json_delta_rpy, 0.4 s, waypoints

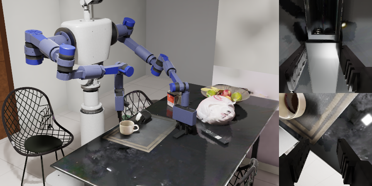R 353 -154 182, -8 9 -99, 65 -75 -12, 29. L 603 153 23, 0 0 -100, 98 -19 0, 34. Camera 1347 -1410 891, -53 78 -34, 83 56 0

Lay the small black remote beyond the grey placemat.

{"right": {"position": {"x": -0.9, "y": 2.5, "z": 0.1}, "rotation": {"roll": 0.2, "pitch": -0.4, "yaw": 0.1}, "grip": 0.36}, "left": {"position": {"x": 0.3, "y": 0.7, "z": -0.2}, "grip": 0.67}}
